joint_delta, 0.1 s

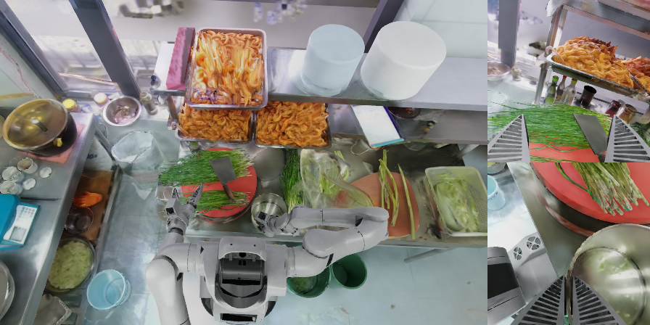R joints -5 -70 -115 -145 70 -46 -32, 264 -95 123, 22 29 -93, 89 -45 7, 8. L joints 141 -16 -10 -167 -17 32 -12, 355 251 371, 93 -3 -38, 9 -95 30, 119. Camera -145 6 1602, 46 0 -89, 4 -100 2

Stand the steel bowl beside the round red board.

R491508497512490509503492
